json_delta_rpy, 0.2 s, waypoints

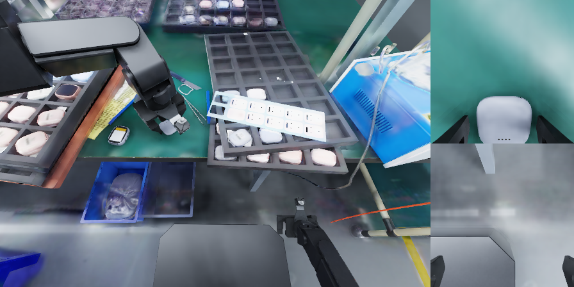R 306 -272 -362, 43 -1 -90, 0 -100 1, 99. L 499 159 12, 0 0 -100, -67 74 0, 54. Base. Camera 219 25 399, 50 1 -87, 1 -100 -1

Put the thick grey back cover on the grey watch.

{"right": {"position": {"x": -0.2, "y": 0.0, "z": -0.1}, "grip": 1.00}, "left": {"position": {"x": -0.8, "y": -0.2, "z": 0.0}, "rotation": {"roll": 0.1, "pitch": -0.1, "yaw": -0.1}, "grip": 0.44}, "base": {"forward": 0.0, "left": 0.0, "turn_left": 0.2}}
